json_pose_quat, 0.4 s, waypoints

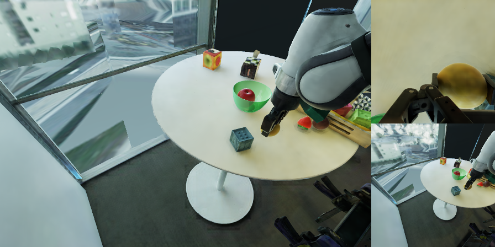R 493 -16 71, 1 -1 -100, -16 99 -2, 57. Camera 312 441 511, 59 -39 -71, -56 -83 -1
{"arm": {"position": [0.493, -0.016, 0.071], "rotation": [0.005, -0.078, 0.997, -0.008], "gripper": 0.057}}

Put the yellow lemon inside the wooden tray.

{"arm": {"position": [0.477, -0.142, 0.134], "rotation": [-0.002, 0.014, 1.000, -0.001], "gripper": 0.016}}
